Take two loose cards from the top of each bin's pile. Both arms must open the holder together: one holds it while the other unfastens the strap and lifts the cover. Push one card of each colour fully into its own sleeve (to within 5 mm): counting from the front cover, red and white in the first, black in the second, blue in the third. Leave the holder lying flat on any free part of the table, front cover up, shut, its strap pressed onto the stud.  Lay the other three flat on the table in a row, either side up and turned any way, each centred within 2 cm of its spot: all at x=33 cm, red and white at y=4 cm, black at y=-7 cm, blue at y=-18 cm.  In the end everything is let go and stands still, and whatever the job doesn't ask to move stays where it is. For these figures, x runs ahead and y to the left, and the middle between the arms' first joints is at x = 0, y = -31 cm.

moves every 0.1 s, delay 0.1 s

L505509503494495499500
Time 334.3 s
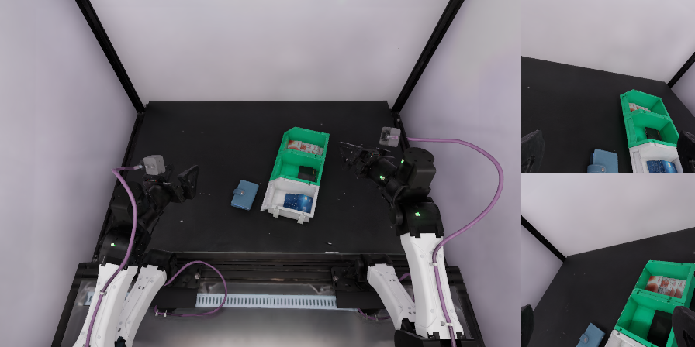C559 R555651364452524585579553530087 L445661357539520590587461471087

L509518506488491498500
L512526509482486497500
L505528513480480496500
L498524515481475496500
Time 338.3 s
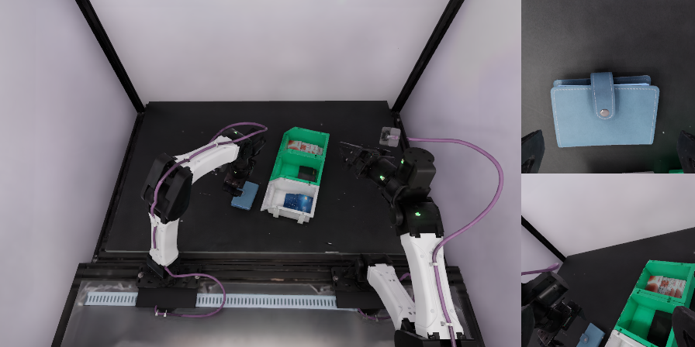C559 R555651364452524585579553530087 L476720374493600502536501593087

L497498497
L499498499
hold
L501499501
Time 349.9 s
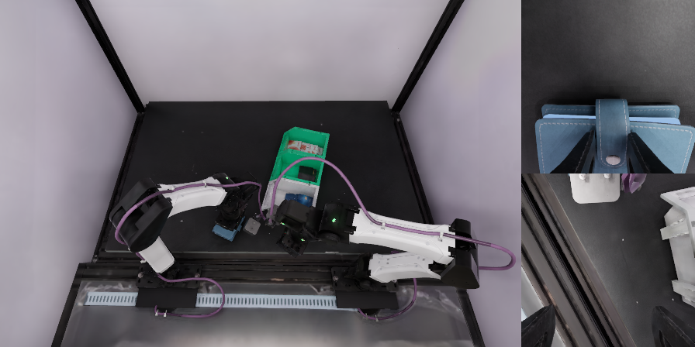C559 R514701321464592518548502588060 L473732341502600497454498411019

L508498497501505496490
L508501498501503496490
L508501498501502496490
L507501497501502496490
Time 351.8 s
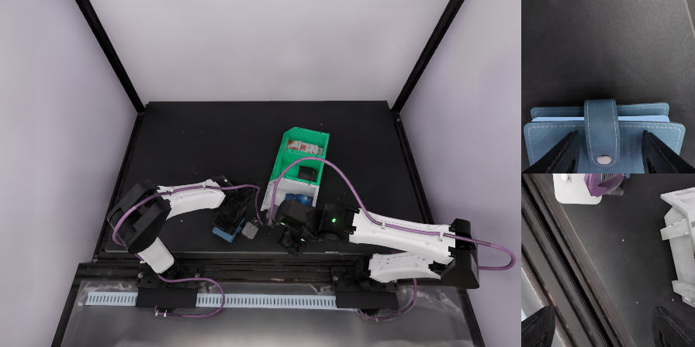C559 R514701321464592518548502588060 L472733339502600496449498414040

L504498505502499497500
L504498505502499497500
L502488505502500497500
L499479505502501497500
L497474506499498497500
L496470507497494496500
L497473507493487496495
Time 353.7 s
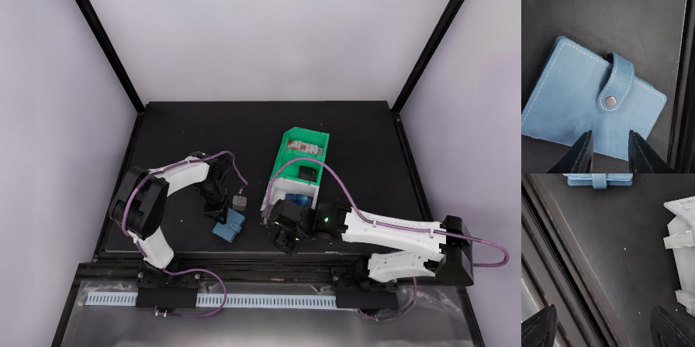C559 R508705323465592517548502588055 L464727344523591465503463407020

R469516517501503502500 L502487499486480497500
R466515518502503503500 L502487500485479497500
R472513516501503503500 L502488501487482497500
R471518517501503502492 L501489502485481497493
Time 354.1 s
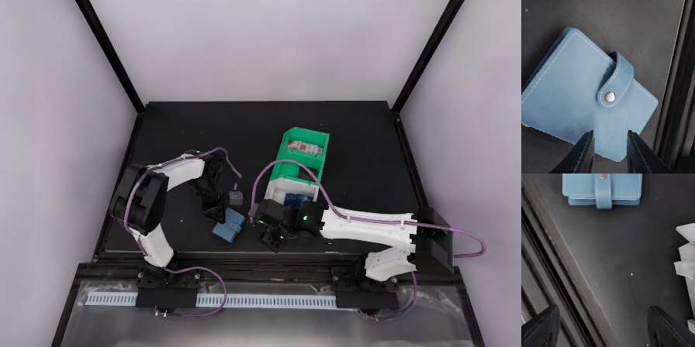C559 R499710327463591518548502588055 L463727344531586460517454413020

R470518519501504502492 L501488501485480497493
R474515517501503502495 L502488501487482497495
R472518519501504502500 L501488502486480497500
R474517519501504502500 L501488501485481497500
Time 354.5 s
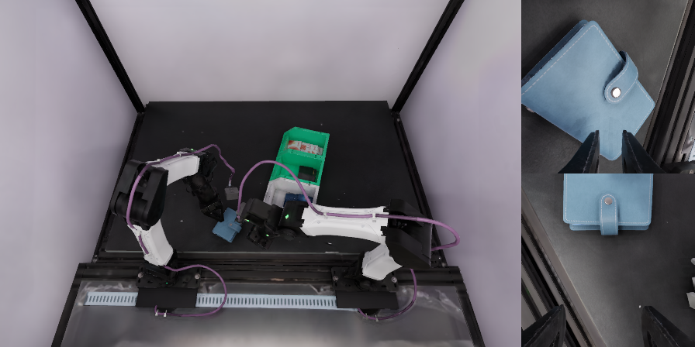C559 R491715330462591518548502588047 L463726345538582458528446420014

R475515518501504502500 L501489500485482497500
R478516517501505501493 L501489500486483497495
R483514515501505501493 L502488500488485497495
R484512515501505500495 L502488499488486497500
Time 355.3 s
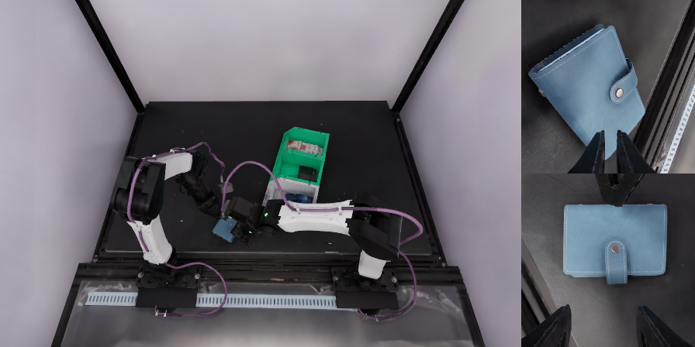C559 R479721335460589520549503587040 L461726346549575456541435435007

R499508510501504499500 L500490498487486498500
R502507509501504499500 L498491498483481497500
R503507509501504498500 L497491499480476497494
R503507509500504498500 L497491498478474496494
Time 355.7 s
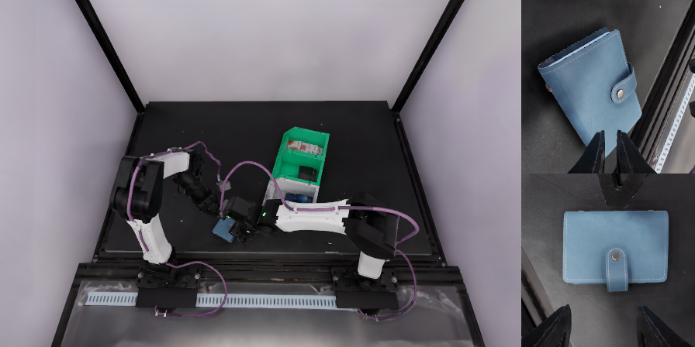C559 R478721335459589520550503587040 L460726348555571457547431445001

R504507507500504498500 L500490496482480497500
R503504505500503499500 L503489496486487497500
R501501502 L504489496490492498500
L504490496491494498500
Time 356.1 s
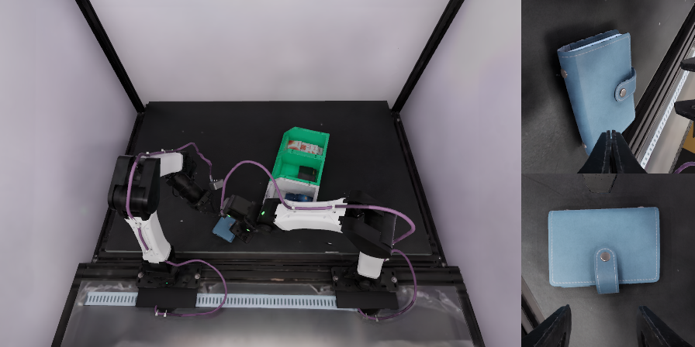C559 R479723337461590522553502585040 L459726348561567458552426458000

L503491496492495498500
L503491496493495498500
L502492497494496499500
L501494499496497499500
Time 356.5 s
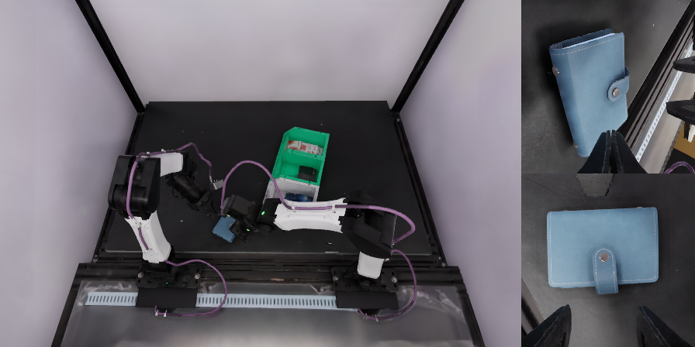C559 R479723337461590522553502585040 L460724346563564457552423463000

L501496500
L500498502
L500499503
L500500503
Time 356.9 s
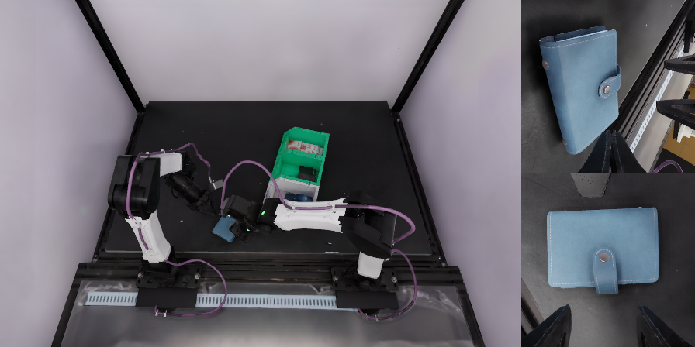C559 R479723337461590522553502585040 L460723346565562456553422467000

L500500503
L500500503
L500500503
hold
hold
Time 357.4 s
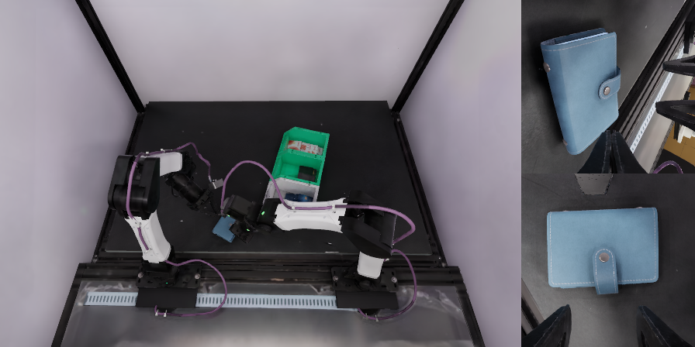C559 R479723337461590522553502585040 L460723347565562456552422466000

hold
hold
R496507502500499500500 L500510498501498500500
R492513505500498500500 L500518497501495500500
R489517507500497500500 L500522496500494500500
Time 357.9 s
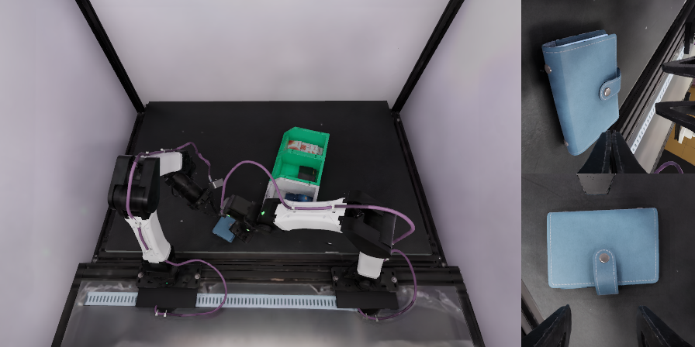C559 R478724338461590522553502585040 L460724347565563457553422466000

R488516507500496500500 L500522495500494500500
R487509507500496501500 L500518499501495500500
R487504505501496503500 L501516500501497500500
R489503503500496503500 L501514500
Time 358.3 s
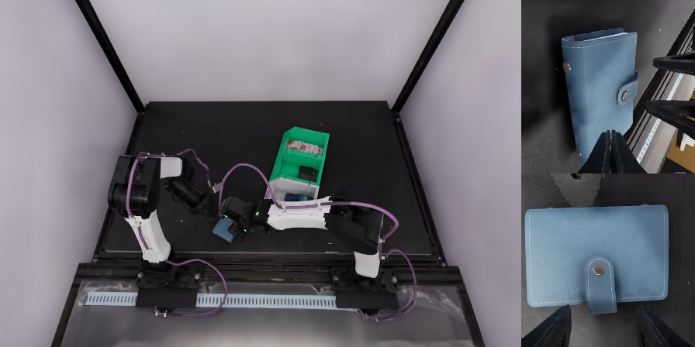C559 R476730340463590521552501585040 L460729346566563460555423468000

R492504502500497502500 L500514499
R494506502 L499513498
R495507501 L497512498
R495506501 L497512498
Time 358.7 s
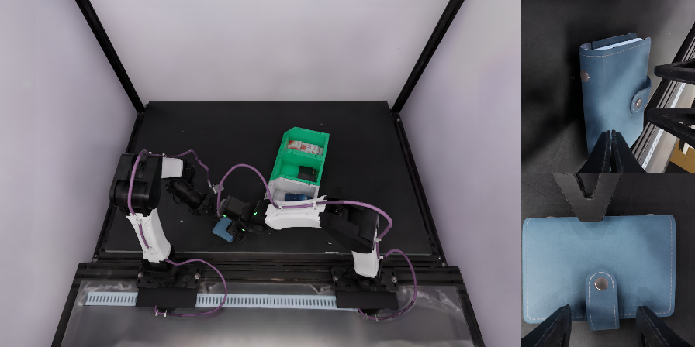C559 R475732340462590521551501586040 L459732346566564461555423468000

R495503501 L497509498
R496501500 L499507497
R498501500 L499505496
R498501500 L499505496
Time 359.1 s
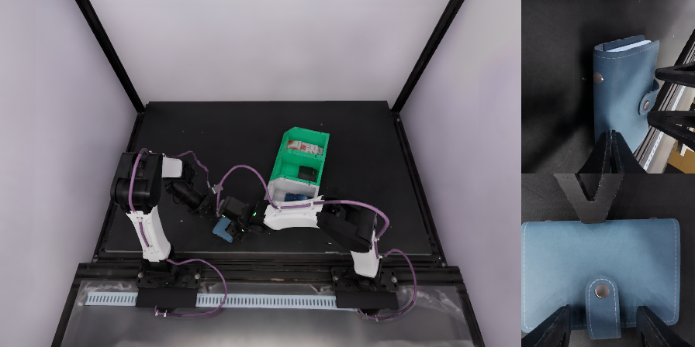C559 R474733341461590522551501586040 L459733347567563461555422470000

R499501499 L499505496
L499505496
L499505496
L499505497
L499505497
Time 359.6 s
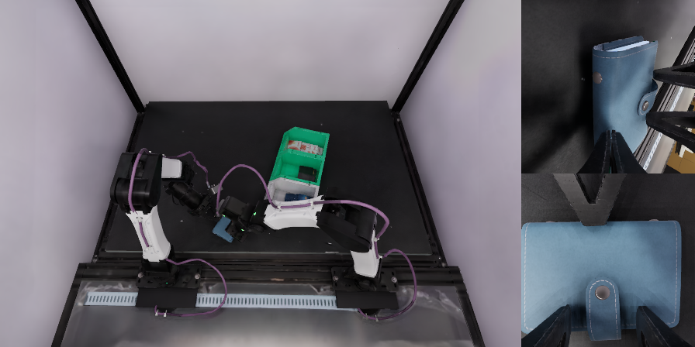C559 R474733341461590521550502587040 L459733347569562462554421470000

L498505497
L498505497
R500501499500500500479 L499507497
R500501499500500500479 L499509497
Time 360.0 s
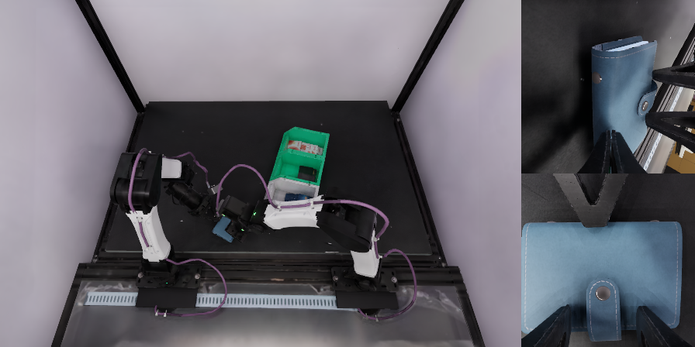C559 R473733341460589520549502587033 L459733347569562462554421470000

R501501500500500500476 L499508497
R501501499500500499489 L498508497500502502500
R501501500500500499490 L498508497500502502500
R501501499500500499490 L498508497500502502500
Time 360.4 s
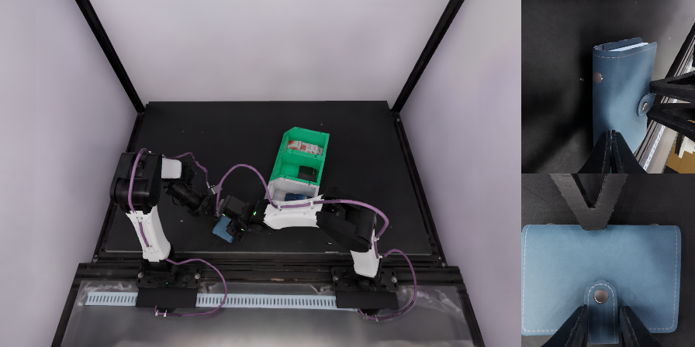C559 R473733341460589521550502587019 L459733347569561462554421470000

R501501500500500499491 L498508497500502503500
L498508497501502503500
L498508497501503503500
L498508497501503503500
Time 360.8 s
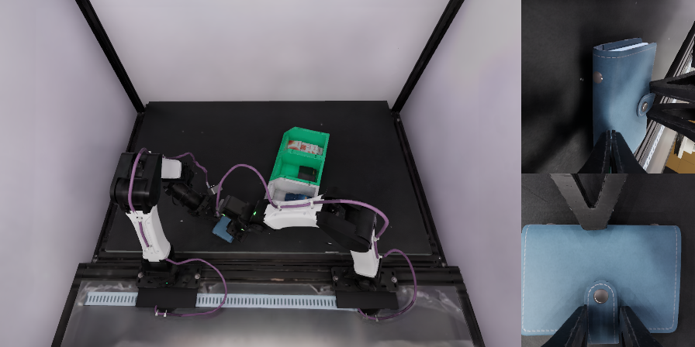C559 R473733341461590521550502587019 L459733347570561462553421471000

L498508497501503503500
L498508498501502503500
L498508498501502503500
L498508498501503503500
L498508498501503503500
L498508498501503503500
L498508498501502503500
L498508498501502503500
L498508498501502503500
R501499500504500507490 L498508498501503503500
R501498500507500513490 L498508498501503503500
R502496500511500520490 L498508498501503503500
R501495501513501523490 L498508498501502503500
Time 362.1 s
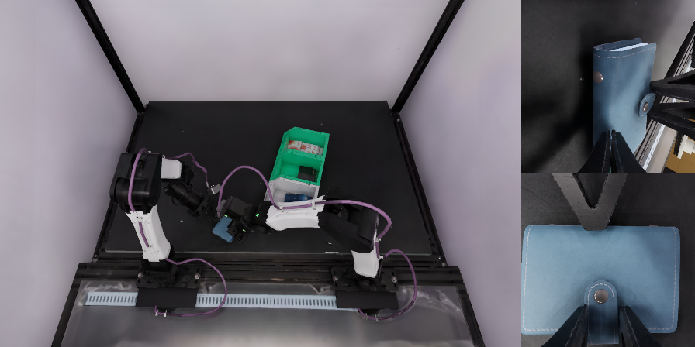C559 R473732341453585524549502587019 L459733347570561462553421471000

R501494501514501524490 L498508498501502503500
R501493501514501524490 L498508498501502503500
R502492500513501523490 L498508498501503503500
R503491500513501522490 L498508498501503503500
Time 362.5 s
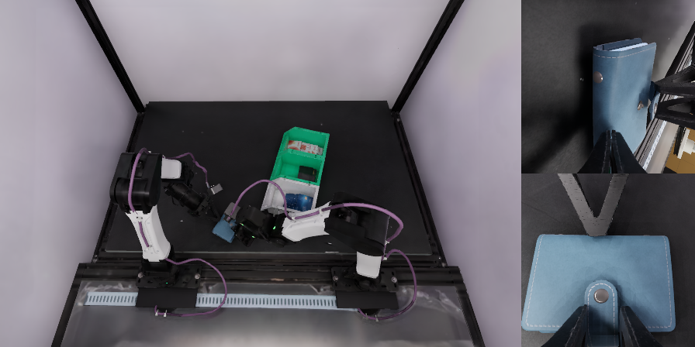C559 R474731341436569533548502588019 L459733347570561462553421471000

R502493500509502516490 L498508498501503503500
R501494501506502510490 L498508498501502503500
R501494501504502505490 L498508498501502503500
R501495501503502504490 L498508498501502503500
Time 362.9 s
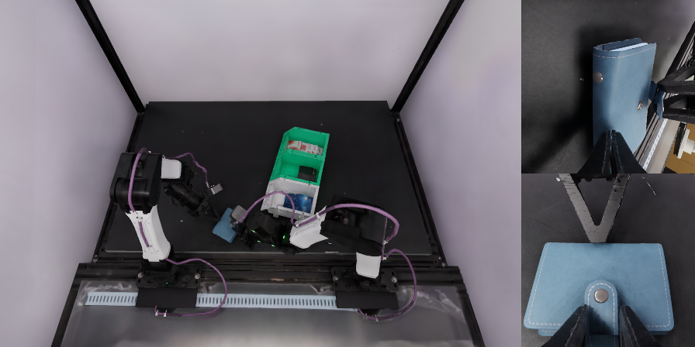C559 R474731340429560537548502588019 L459733347570561462553421471000

R501495501503502504490 L498508498501503503500
R501495501503502503490 L498508498501503503500
R501495501502502503490 L498508498501503503500
R501495501502502503490 L498508498501502503500
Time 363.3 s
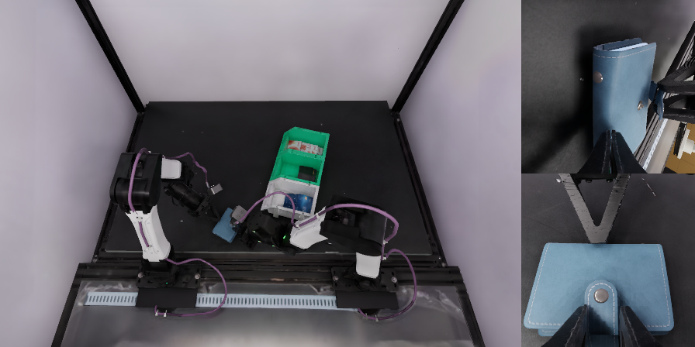C559 R474731340429560537548502588019 L459733347570561462553421471000

R501494501503502504507 L498508498501502503500
R501492501503502504500 L498508498501502503500
R500492501503501504514 L498508498501503503500
R500492502502501503506 L497509498501503503500
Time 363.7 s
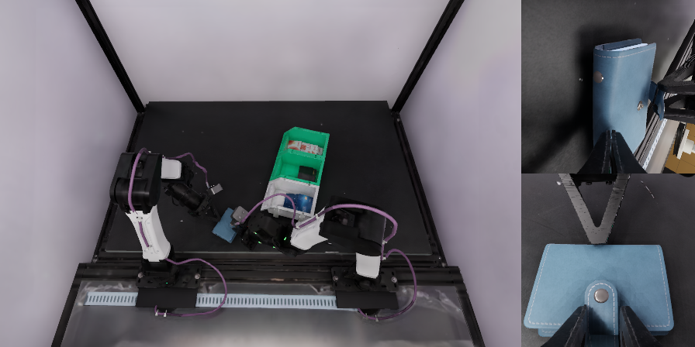C559 R475731340428558539549501587022 L459733346570560462553420471000

R500493502 L497508498501503504500
R499494500 L497508498501503504500
R499495499 L497508498501503504500
R499496499 L497508498501503504500
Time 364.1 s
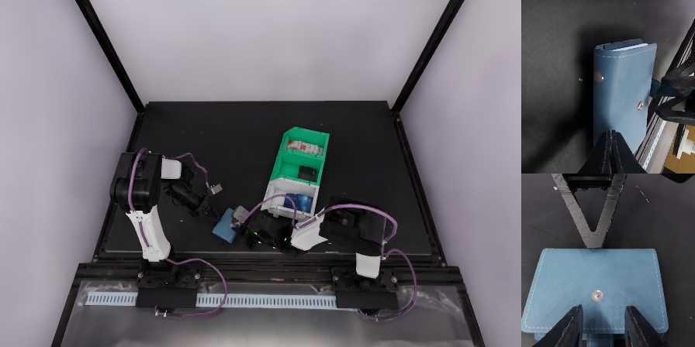C559 R475730341428556541550501587025 L459733346570560462553420471000

R499496499 L497508498501503504500
R499496499 L497508498501503504500
R499496499 L497508498501503504500
R497496500500499501495 L497508498501503504500
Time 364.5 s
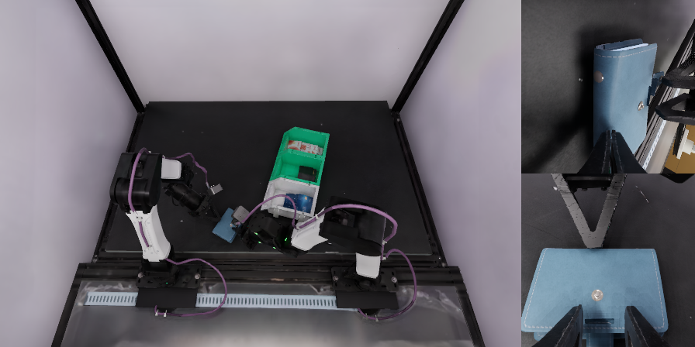C559 R475730341428556541550501587025 L459733346570560462553420471000

R496496501500499501495 L497508498501503504500
R496496501500499501494 L497508499501503504500
R496496501500499501494 L497508499501503504500
R496496501500499501494 L497508498501503504500
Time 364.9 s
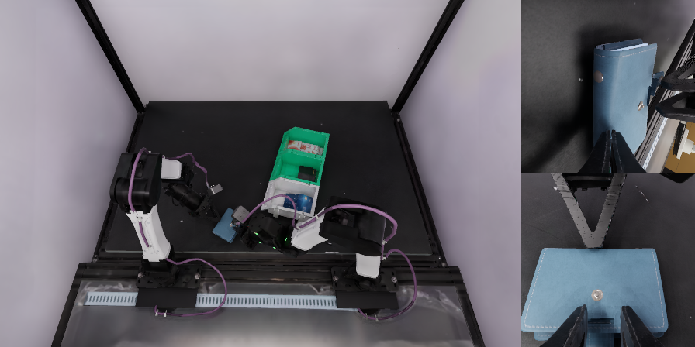C559 R475730341428556541550501587017 L459733346570560462553420471000

R496496502500500501494 L497508499501503504500
R496496502500500501494 L497508498501503504500
R496496502 L497508499501503504500
R496496502 L497508499501503504500
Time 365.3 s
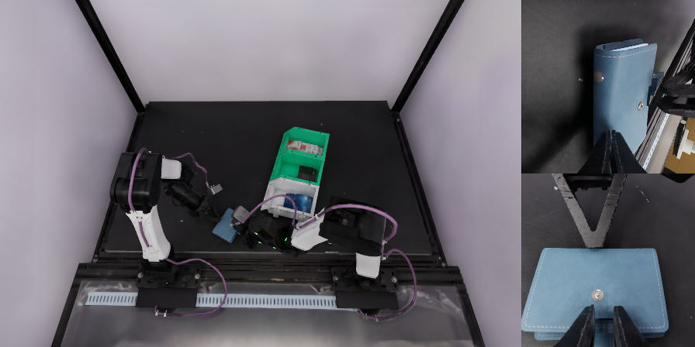C559 R475730341428556541550501587009 L459733346570560462553420471000

R496496501 L497508498501503504500
R498498501 L497508498501503504500
L497508498501503504500
L497508499501503504500
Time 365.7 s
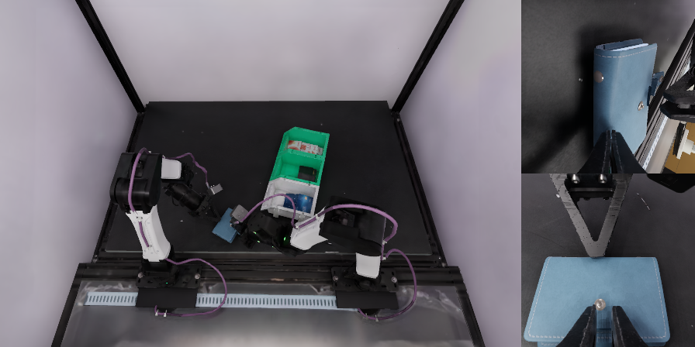C559 R473729341427555541549501587009 L459733346570560462553420471000

L497508499501503504500
L497508498501503504500
L497508498501503504500
L497508498501503504500
L497508498501503504500
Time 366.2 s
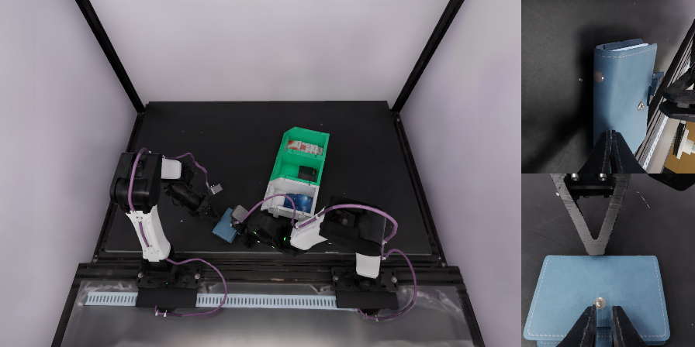C559 R474729341427556541549501587009 L459733346570560462553420471000

L497508498501503504500
L497508499501503504500
L497508498501503504500
L497508499501503504500
R505500497500500500512 L497508498501503504500
R510501495500500500512 L497508498501503504500
R510501495500500500508 L497508498501503504500
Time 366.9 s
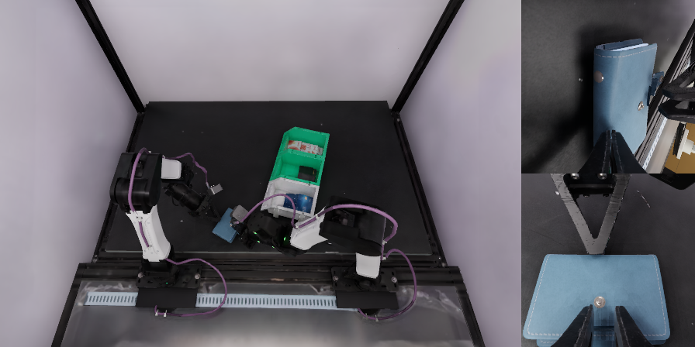C559 R474729341427556541549501587020 L459733346570560462553420471000

R513501493500500500513 L497508498501503504500
R513500493500500501513 L497508498501503504500
R514500492500500501509 L497508498501503504500
R510499493 L497508498501503504500
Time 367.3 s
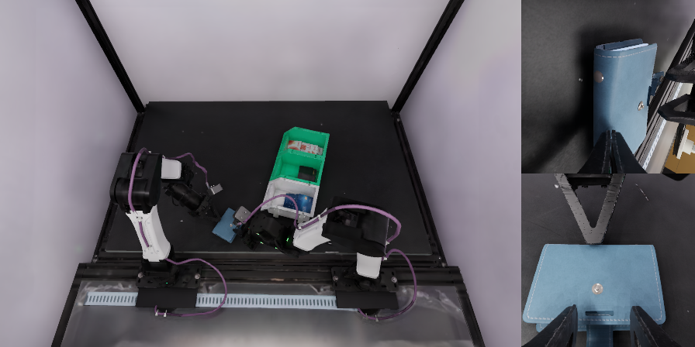C559 R477730340428557540549501587033 L459733346570560462553420471000

R508498493501500502513 L497508499501503504500
R508498492501500502513 L497508498501503504500
R510498491501500502508 L497508498501503504500
R510498492 L497508498501503504500
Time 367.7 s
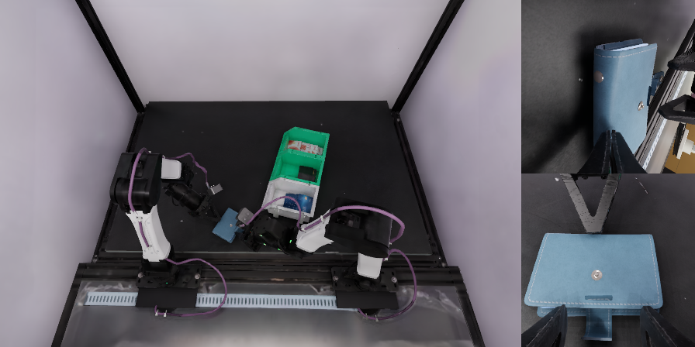C559 R479731338428558540549501587046 L459733346570560462553420471000

R507496495 L497508499501503504500
R505496497 L497508498501503504500
R504497497 L497508498501503504500
R504497497 L497508498501503504500
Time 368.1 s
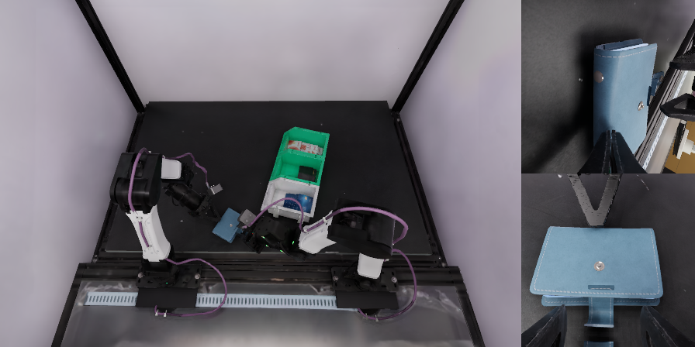C559 R480730338428557539549501587046 L459733346570560462553420471000

R504498497 L497508499501503504500
R503498498 L497508498501503504500
R501497500 L497508499501503504500
R500498501 L497508498501503504500
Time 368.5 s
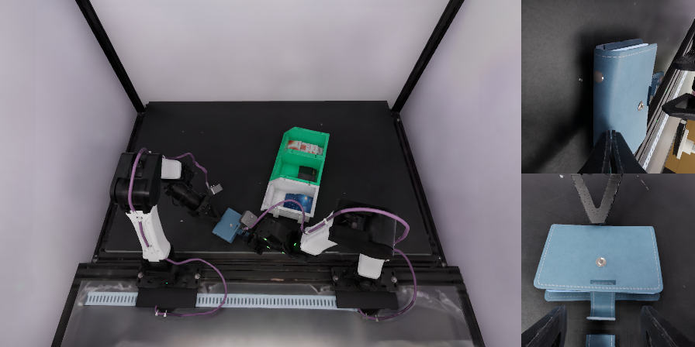C559 R481730337428556540549500587046 L459733346570560462553420471000

L497508498501503504500
L497508499501503504500
L497508499501503504500
R501502499 L497508499501503504500
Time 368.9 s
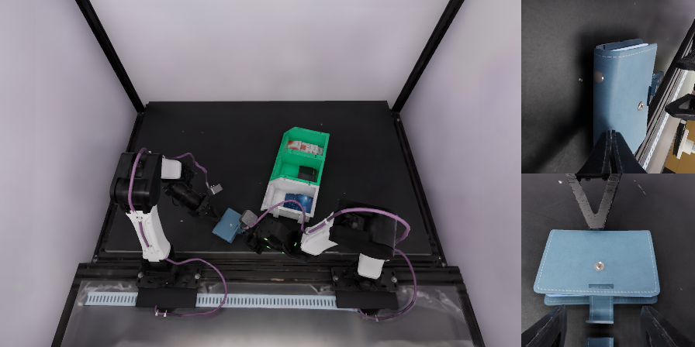C559 R481729337427555541549501587046 L459733346570560462553420471000

R501502499 L497508498501503504500
L497508498501503504500
L497508498501503504500
L497508498501503504500
L495508499501503504500
L494507500501503504500
L493506501501503504500
L492506501501503504500
L492506501501503504500
L492506501501503504500
L493506501501503505500
L493506501501503505500
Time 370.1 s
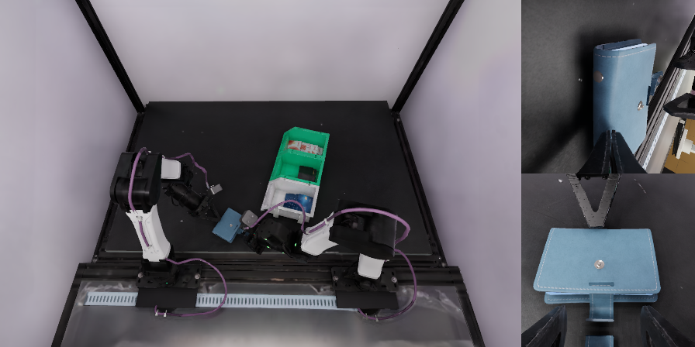C559 R481729337427555541549501587046 L459733346571559463552419471000

L493506501501503505500
L493506501501503505500
L493505501501503505500
L493505501501503505500
L492505502501503505500
L490504502501503505500
L491504502501503505500
L493504501501502504500
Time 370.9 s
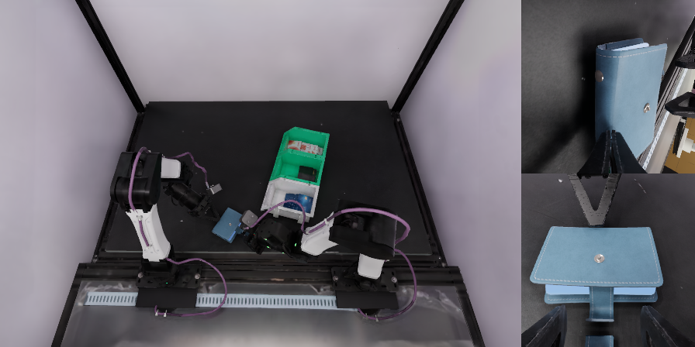C559 R481729337427555541549501587046 L458733347570560462553420471000

L495503500500502503500
L496503499500502503500
L497503499500502503500
L497502499500502502500
